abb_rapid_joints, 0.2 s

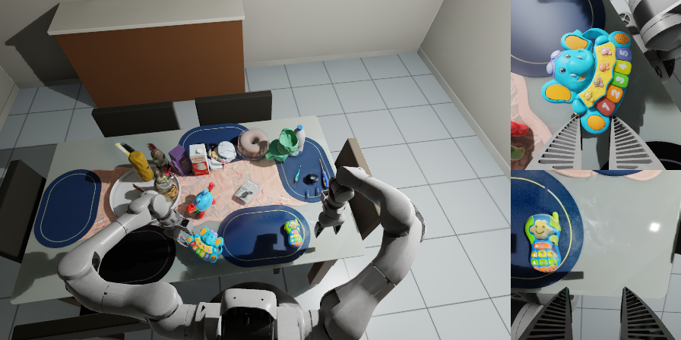R joints 79 -41 -154 -93 147 -61 -21, 419 -310 132, -11 -3 -99, 23 -97 0, 80. L joints -35 87 106 -113 -9 6 -69, 390 308 63, -7 -25 -97, -96 29 0, 45. Camera -91 -25 1380, 56 3 -83, 4 -100 -1
T_ROB_R: MoveAbsJ [79.3,-40.6,-154.2,-93.0,147.3,-61.4,-20.7], vmax, fine, tool0;
T_ROB_R: g_MoveTo 79.7;
T_ROB_L: MoveAbsJ [-35.1,86.7,105.7,-113.0,-9.4,5.7,-68.5], vmax, fine, tool0;
T_ROB_L: g_MoveTo 44.6;

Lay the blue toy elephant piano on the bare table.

T_ROB_R: g_MoveTo 81.8;
T_ROB_L: MoveAbsJ [-34.3,83.3,105.4,-101.0,-8.1,-8.2,-70.7], vmax, fine, tool0;
T_ROB_L: g_MoveTo 0.0;
